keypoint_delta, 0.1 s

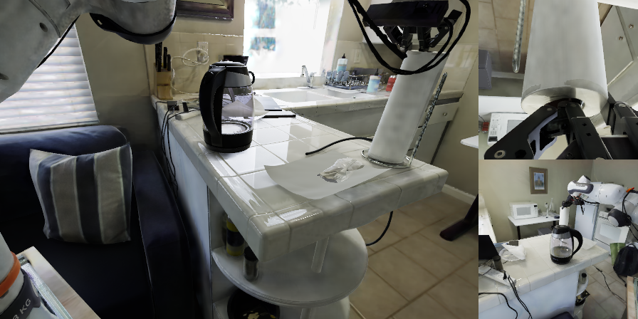R 430 1 629, 49 76 43, -61 -5 79, 26. Camera 279, 1 42 91, 100 -2 0

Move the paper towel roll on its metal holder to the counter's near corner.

R499501498514502479484500517
